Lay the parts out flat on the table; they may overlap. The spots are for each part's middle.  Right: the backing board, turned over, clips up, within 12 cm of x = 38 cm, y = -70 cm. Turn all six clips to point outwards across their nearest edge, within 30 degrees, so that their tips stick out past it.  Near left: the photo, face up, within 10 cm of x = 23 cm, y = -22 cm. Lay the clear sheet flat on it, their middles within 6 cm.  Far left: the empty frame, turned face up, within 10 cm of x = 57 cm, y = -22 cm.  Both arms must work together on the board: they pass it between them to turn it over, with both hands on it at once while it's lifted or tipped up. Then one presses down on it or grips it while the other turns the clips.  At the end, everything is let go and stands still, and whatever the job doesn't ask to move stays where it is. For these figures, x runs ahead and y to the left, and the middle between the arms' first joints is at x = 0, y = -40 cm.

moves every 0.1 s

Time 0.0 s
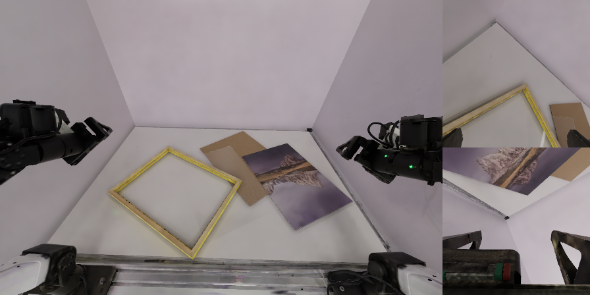C540 R600587341506562578415463536092 L403582357499551586577446533092

R486505504501495499500 L499499497500502505495
R473510509501490497500 L497498495500505509495
R462515513502486496500 L496496493501507514500
R474508514504491496500 L496496493501506512500
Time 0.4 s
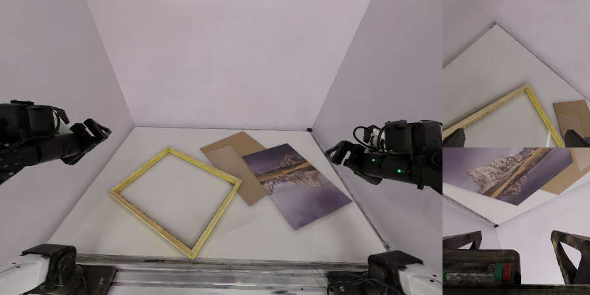C540 R590591341496564577410464525092 L402582356498551586581451531088

R476504517506493496493 L496496493501507514495
R474503519507492495493 L495497492500508515495
R467504521508489494495 L494497492500508517500
R474501518508491495500 L495498493500507514500
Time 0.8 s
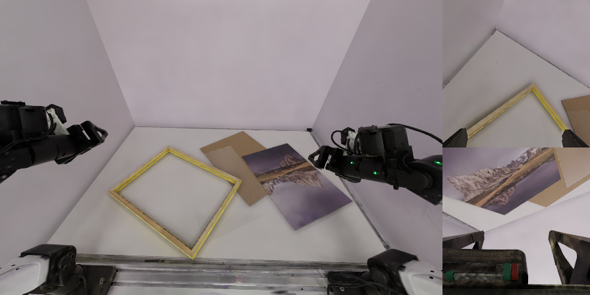C540 R580597344489565575407467514085 L400581354497550587588461526083

R475501519508491495500 L497498493500508514495
R472501520509491496500 L497498492500509515495
R465504522508488495500 L497498491500510517500
R471503518507490496500 L498498493500508513500
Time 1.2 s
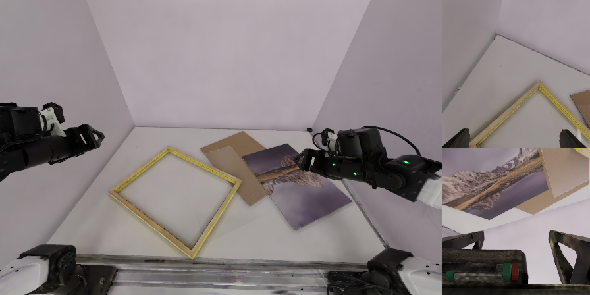C540 R570601348482564575404471503085 L399580352496549587594472520079

R472501518508490496492 L498498493500509514494
R469500519509489496492 L498498493500509515494
R461504520509486496495 L497497492500510516500
R469503517507489496500 L499497494500508513500
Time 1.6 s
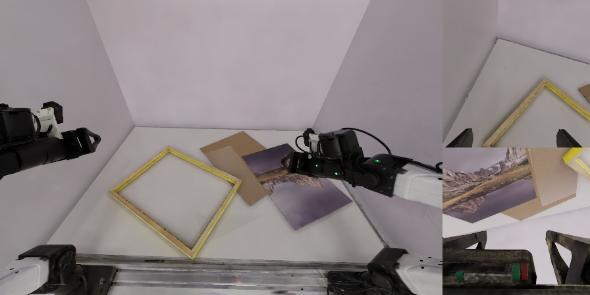C540 R561606351476564573404475491077 L398579350495548588598484514074

R469501518508489497500 L499497493500509514495
R466498518509487498500 L499497493500509515495
R457500521509484498500 L498496492501510516500
R463496517508487499500 L499497494500509513500
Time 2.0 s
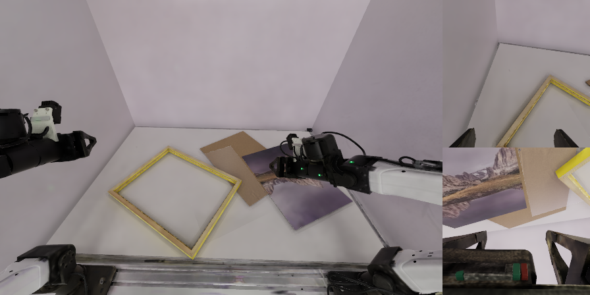C540 R552613354471566569404480479077 L397577347495546589600496508069

R462491520509486500493 L499498494500509513495
R458485523511486501493 L499498494500510514495
R451487526511483501495 L499496492501511516500
R460488521510486501500 L500496494501509513500
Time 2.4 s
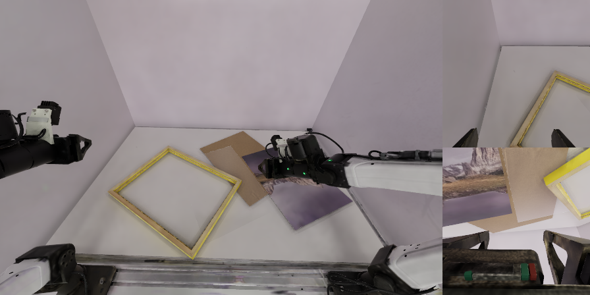C540 R542617357464566566407483466071 L395576345495545589600508502065

R460489520509486500500 L501497494500510514495
R458489520510486500500 L501498494500510514495
R450491523510483500500 L499497492500510516500
R459491519509486501500 L500496493501509513500
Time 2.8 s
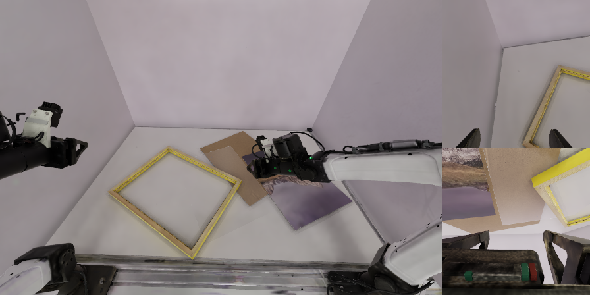C540 R533619361458566563411486456071 L394576344495545589598519496061

R461492518508486501493 L501496493500510513494
R458491520509485501493 L501496493500510514494
R450493523509483500495 L500495492501511516500
R459493518508486501500 L502493494501510513500
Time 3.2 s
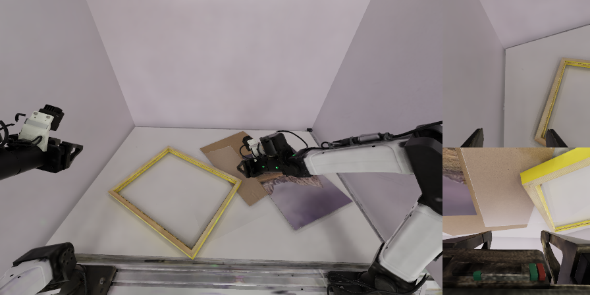C540 R522624365451566557418489443064 L393575342495544589594532489055

R460494516508485500500 L503494496501508509500
R459494516508484500500 L505496499501506505500
R451495520508482500500 L504495499501505503500
R460496515507485500500 L503494500502503502500
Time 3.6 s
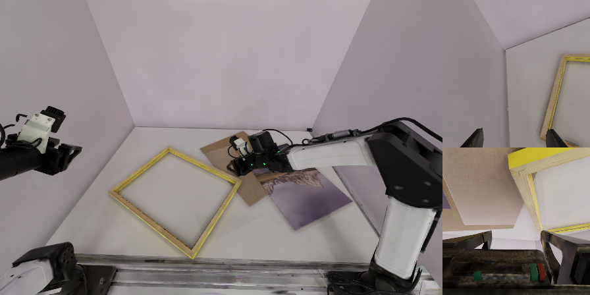C540 R511627369445566552427492432064 L393576341496545589592537486055

R461500512506485499493 L503494500502503501500
R461502512505485498493 L503494500502502501500
R455502515505483498495 L502494500
R463502511504485498500 L501494500
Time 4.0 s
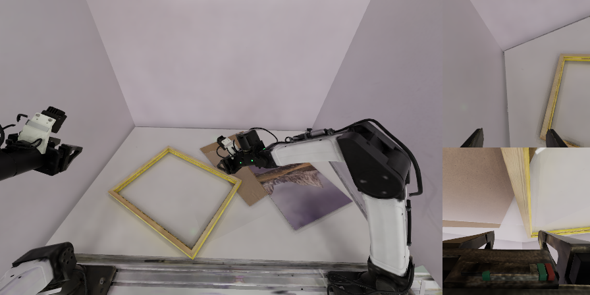C540 R501629373441565547435496424057 L394575341497544590591537484055

R471506506503487497500 L501495500
R477506504503490498500 L500495500
R477506506503491499500 L500495500
R479505505503492499500 L500496500
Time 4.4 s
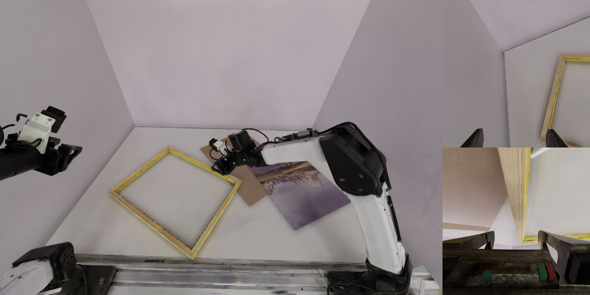C540 R495634375438567542442498419057 L394575341498544590591538484055

R484501504502493500500 L500496500
R488499503502495500500 L500497500
R490498503502496501500 L500498500
R490499504503497502500
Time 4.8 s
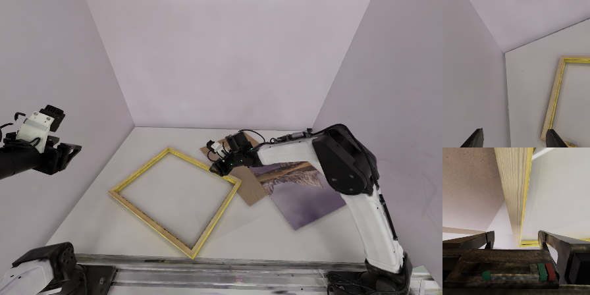C540 R492637375438568540445499416057 L394574341498543590591538484055

R490502504502498502500
R490502505503498502500
R488499506503498503500
R488494507504498503500
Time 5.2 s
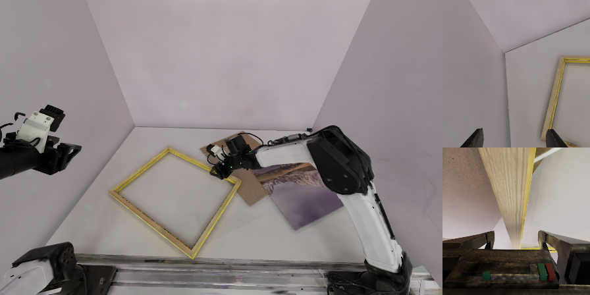C540 R493642375439570538445498416057 L394574341498543590591538484055

R488489507505498504500
R488486507505498504500
R489485507505498504500
R489486507505498504500
R489486507505498504500
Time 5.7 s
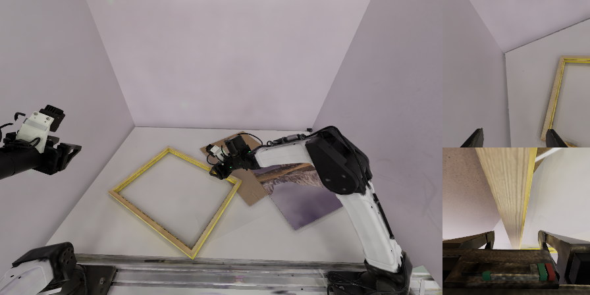C540 R492642375439570538445498416057 L394574341498543590591538484055

R490487506505498504500
R493492504503499503500
R497498501
hold
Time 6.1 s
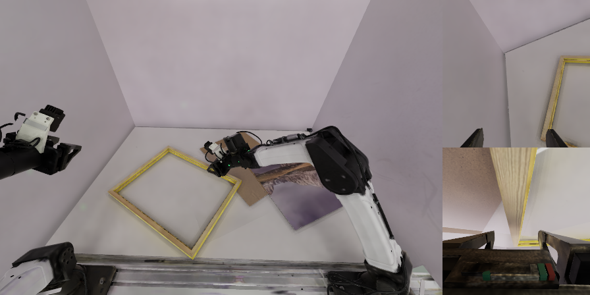C540 R489638377436566540447500415057 L394574341498543590591538484055

hold
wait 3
R500504500
R499506501
R498507501
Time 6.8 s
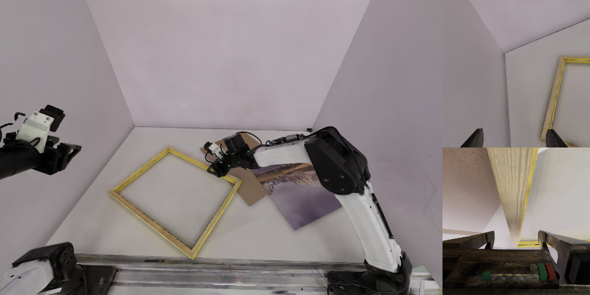C540 R489640377436566540447499415057 L394574341498543590591538484055

R497508502
R496506502
R496504503
R497501502
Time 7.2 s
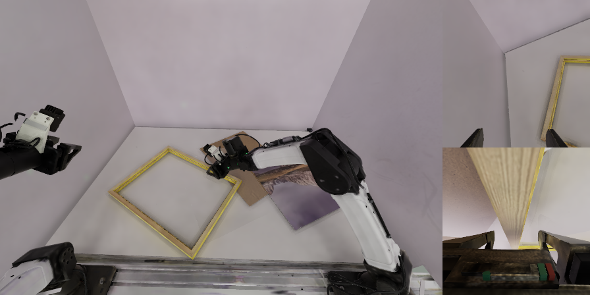C540 R489643377436567539447499415057 L394574341498543590591538484055

R498499502
R499497502501501500460
R499497502501501500460
R499497501501501500460
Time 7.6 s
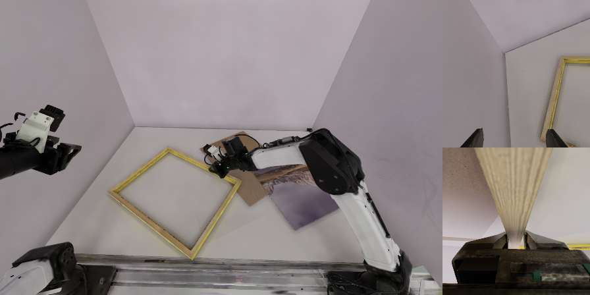C540 R488643377436566539447499415017 L394574341498543590591538484055

R500498501500501500482
R500498501500500500485
R500498501500500500485
R500498501500500500485
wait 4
R500489500 L502503502501503504500
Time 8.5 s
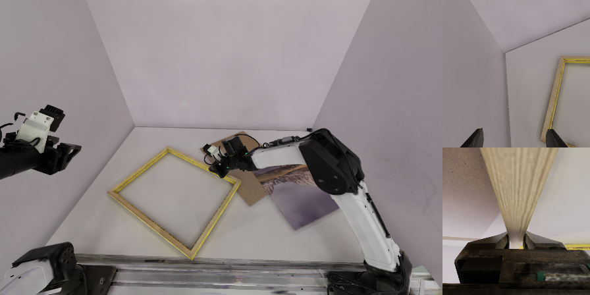C540 R488643377437566540447500415015 L394574341497543590591538484055

R500480500 L504506503502506508500
R501472500497502503490 L505509504502509512500
R503465500495503505490 L506514505502511515500
R504458499490506509490 L508514506502513516500
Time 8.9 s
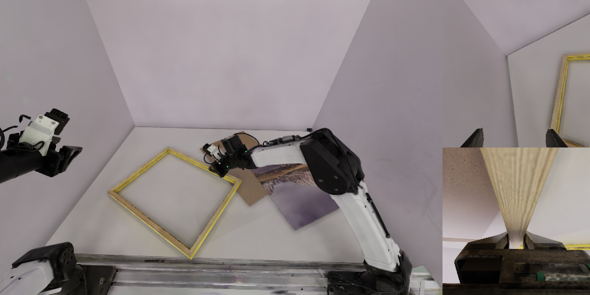C540 R488642377437568538446498416015 L394575341497541591587546482055

R505450498486508514490 L510514506502514516500
R505445497481509518490 L511512506503514516500
R506442499479509521490 L512512506503515517500
R504441501478508524490 L513512506503515517500
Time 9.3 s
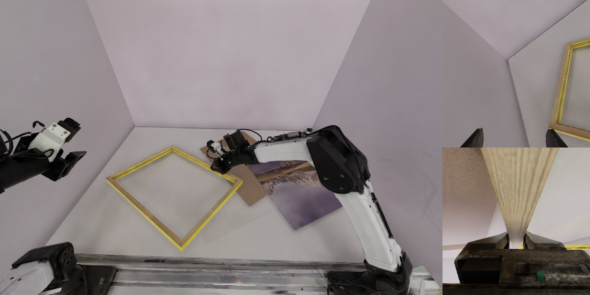C540 R491638376436570532439480423015 L395579343500539592576560475055

R500440501479507526490 L514512506503516517500
R496441500479504527490 L514512505503516516500
R493441498479502528490 L514513505503516516500
R491441498480500529490 L514513505503515516500
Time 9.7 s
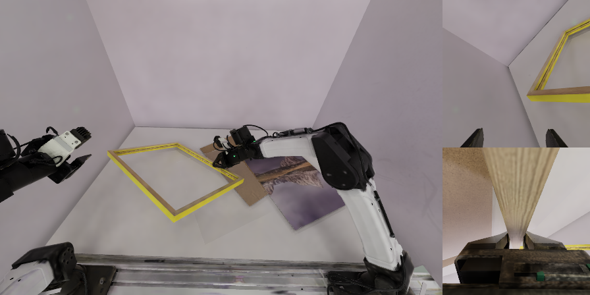C540 R493634377428565524438455436015 L397581344505537593563571468055

R491443498480499529490 L513513505503515516500
R491445499480499529490 L514513505503515517500
R491446500481498530490 L514513505503516517500
R491449500482498530490 L524516509505517515500
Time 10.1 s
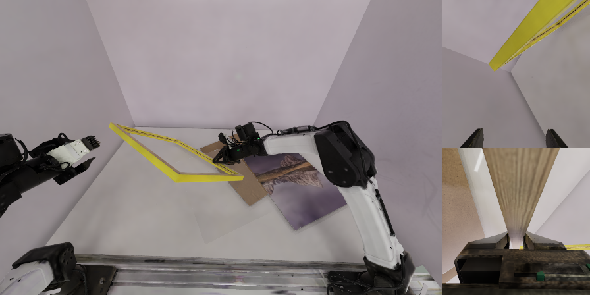C540 R493629377419557515444434450015 L398584345508535593549580465055

R492453500482497530490 L534518513507518514500
R493460499483497527490 L544520517508517511500
R496468497484496524490 L543518520509514509500
R498477495485496521490 L538515522510510508500
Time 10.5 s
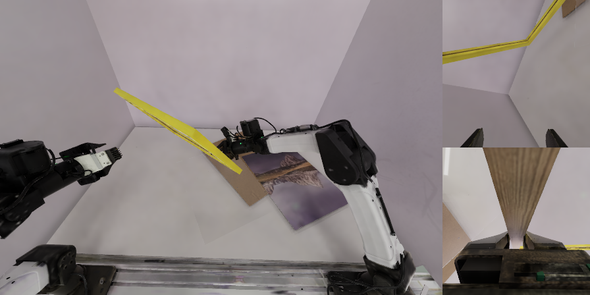C540 R490619379409540510459417463015 L411589348524532592533586462055

R500485494489495515490 L522509518509504505500
R502488494489496514490 L523507517510504505500
R502488495489496515490 L526505518512505504500
R503486495488496516490 L536510519512508505500
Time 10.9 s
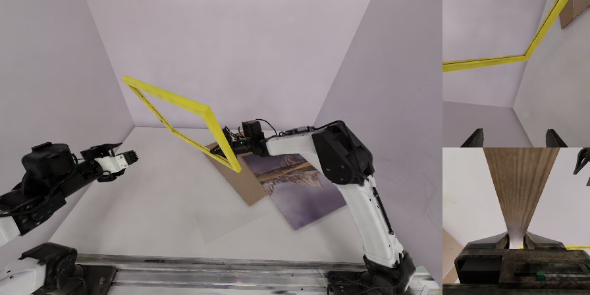C540 R489617378404529506471408476015 L422594354531526592525591466055

R504488496491496514490 L526510515509506504500
R505487496491497513490 L526506515510505504500
R505485497491497514490 L528501515513506503500
R505484497490497515490 L538503517514509504500
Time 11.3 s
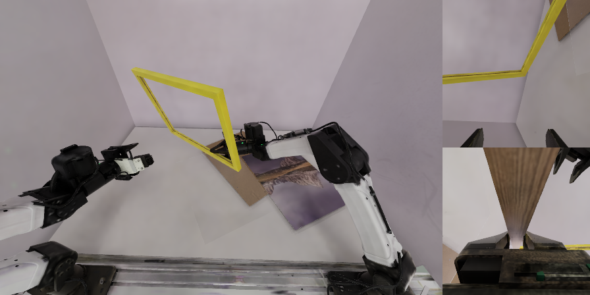C540 R489616379402520503480403488015 L432598359537522590519594470055

R505487497494497513490 L528507512510507503500
R506487497493497513490 L527504511511506503500
R507487497493498513490 L530497511514507502500
R507485497491498515490 L539501515515510503500
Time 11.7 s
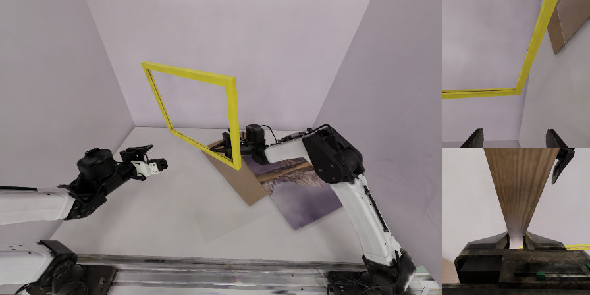C540 R489615379401512501488401497015 L440602363542519589514595473055

R508487497495499512490 L529502511511507503500
R508488498498499509490 L530492513514508502500
R508488498502499506490 L535482516517509500500
R507488499504499505490 L543488520517511501500
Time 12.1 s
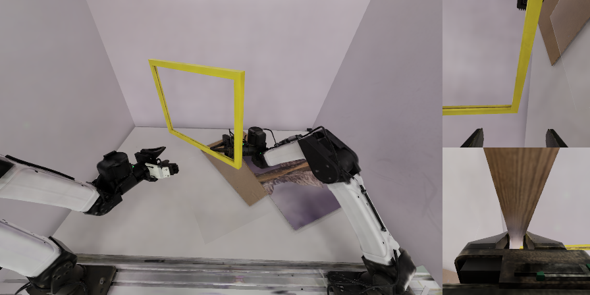C540 R489614378400504500496400507015 L450609367549515586506598479055

R507490499505499504490 L534494514513509501500
R507492499505500503490 L534493511513510501500
R507494500505500503490 L538491512514511501500
R505495500504500502490 L546496515514513502500
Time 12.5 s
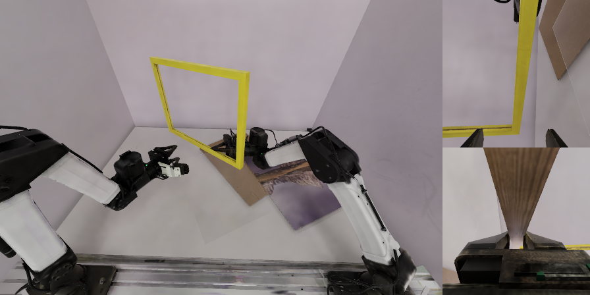C540 R491613378400502500498400505015 L459611373554509583503599487055

R502493500504500502490 L548501518512513503500
R500493499503500501490 L544500518511511503500
R499496499 L533495513509509501500
R499497499 L528494512507506501500
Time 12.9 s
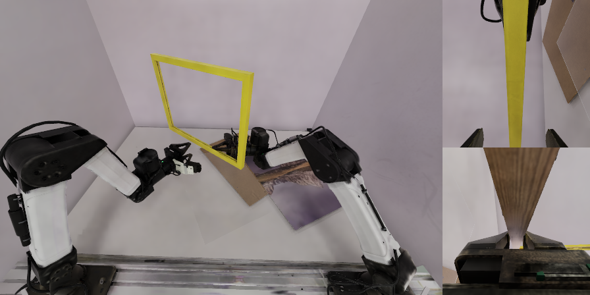C540 R491612378400501500499400503015 L470613379560504580499600495055

R499497499 L523496511504505501500
R499497499 L522497513503504500500
R499497500 L517501508501504501500
R499497500 L515506505499503502500
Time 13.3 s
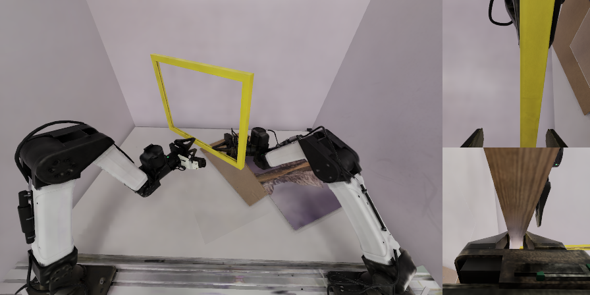C540 R491613378400501500499400502015 L474610383561500579501600500055

R499496500 L514508504498503502500
R499496500 L515507505498503502500
R499496500 L514508505498503503500
R499496500 L514509505497503503500
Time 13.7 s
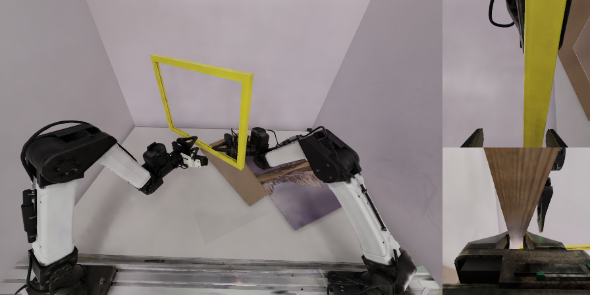C540 R491613378400502500498400502015 L476609385562499579501600500055

R499495500 L514509505497503503500
R500495500 L514510505497503503500
R500494500 L512511502497503503500
R500494499 L510510500498503502500
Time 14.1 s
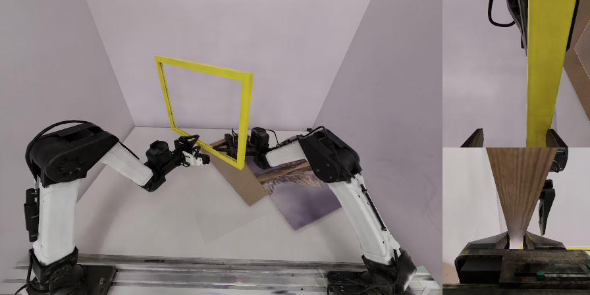C540 R492613379400502501498400504015 L478610388562500579501600499055

R499494499 L509509498498503502460
R499495498 L509508497498503502460
R499497498 L509505497499503502460
L509504497499503501483
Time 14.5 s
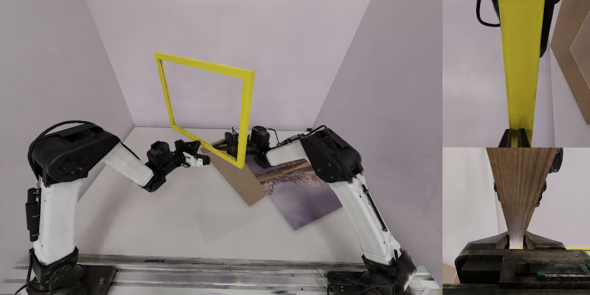C540 R492611379400502502498400502015 L478611388562501579500600498004

R499501499 L508503498499503501493
R499501498 L506503498
R498501498 L505503498
R498501497 L504503498
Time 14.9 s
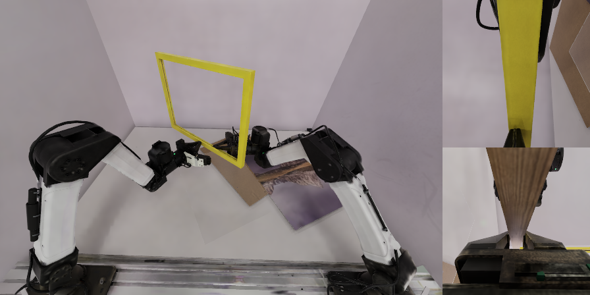C540 R492611380400502502498400502015 L480611387563502578499600498000

R498501497 L503503498
R498501497 L502502499
R498501497
R498501497
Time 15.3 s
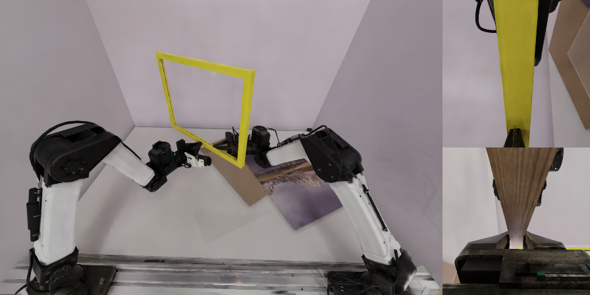C540 R492611380400502502498400502015 L480612387564502577499600498000

R498501497
R498501497
R498501497
R498501497
R498501497
R498501497
R499501498
R499501498
R499501498
R499501498
R499501498
R499501498 L500500500500499500540
R499501498 L500500500500499500540
R499501498 L499499500501499500533
R498504497 L498491501503499498500
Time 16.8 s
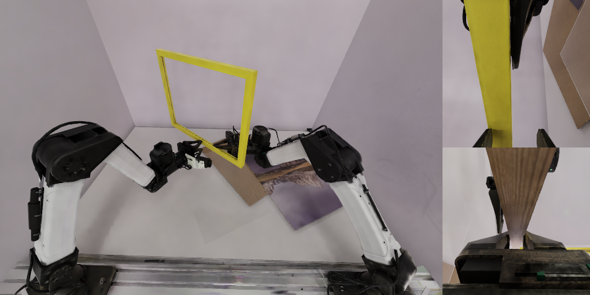C540 R492610380400500502500400501015 L480614387564505577497600495041

R498504497 L498491501503499498500
R499505498 L498491501503499498500
R499505498 L498491501503499498500
R499505498 L498491501503499498500
R499505498 L501492504502500498500
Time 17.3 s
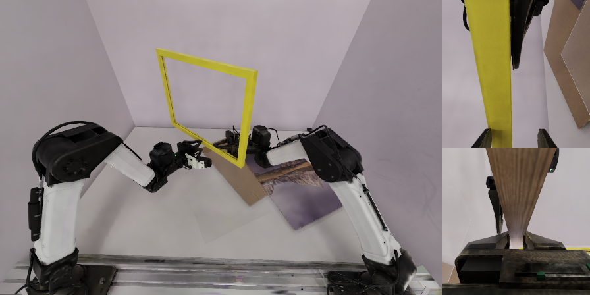C540 R492610380400500502500400500015 L480614387564505577498600496041

R499505498 L503494506502502499500
R499505498 L504495507502502499500
R499505498 L506495509502503499500
R498505497 L507496510501504499500
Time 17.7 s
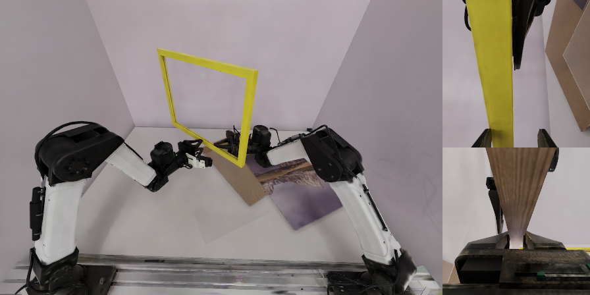C540 R493610381400500503500400501015 L481614388564504577498600497041

R497505496 L507496511501505499500
R496505495 L506496509501505499500
R494505493 L504497506501504500500
R493506491498497499490 L503497504500503500460
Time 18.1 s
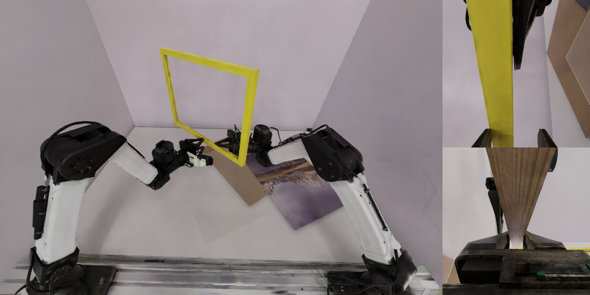C540 R494610382400501504499400501015 L482613389566502575499600498033

R493506490498497499490 L502497504500503500460
R493504490499497500490 L502501503499503501475
R493503489500497500490 L501501503
R493503490500497500490 L501501503
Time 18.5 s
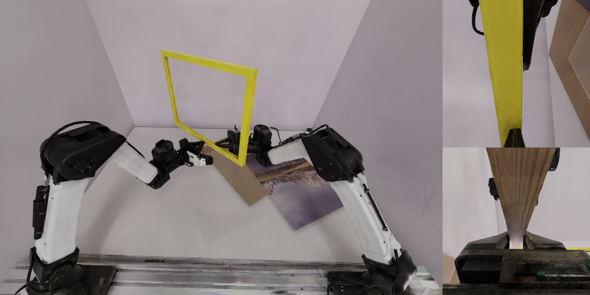C540 R494611382400501505499400502015 L483612389567502574499600498000

R493503489500497500490 L501501503
R493503489500497500490 L501500503
R493503490500497500490 L501500503
R493503489500497500490 L501500503
R493503489500497500490 L501500503
R493503489500497500490 L501500503
R493503489500497500490 L501501503
R493503489500497500490 L501500503
R493503489500497500490 L501501503
R493503489500497500490 L501501503
R493503489500497500490 L501500503
R493503490500497500490 L501500503
R493503489500497500490 L501500503
R493503489500497500490 L501501503
R493503489500497500490 L498500499
R493503489500497500490 L495500496
R493503490500497500490 L494501494
R493503489500497500490 L493501494
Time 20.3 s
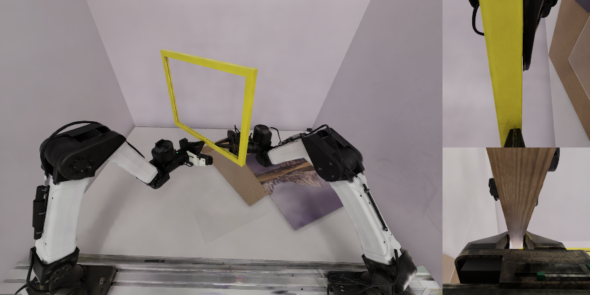C540 R494611382400501505499400502015 L483612389567502574499600498000

R493503490500497500490 L491501492
R494503490500497500490 L490501490
R495503491500497500490 L489500489
R496502492 L489500488
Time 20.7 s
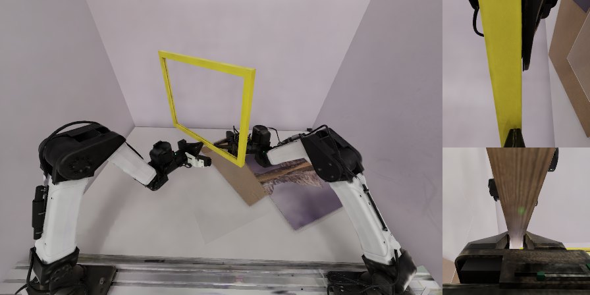C540 R493611381400502504499400503015 L481613388567501574500600499000

R498502494 L491499490498500501540
R500502496 L493499492498500501540
R501502498 L494501494498500501540
R505501507501503500490 L493505495497500502527
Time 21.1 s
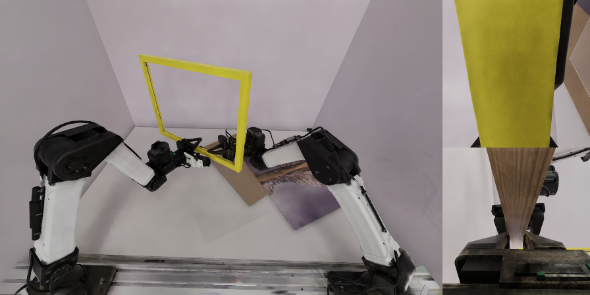C540 R486611369401501488499400502015 L481611387568500573500600500048

R518501530501512500490 L493505496497500502522
R525502543500517500490 L493505496497499502510
R521502538500516500490 L493505497497499502500
R512502527500513500490 L494505498498499501500
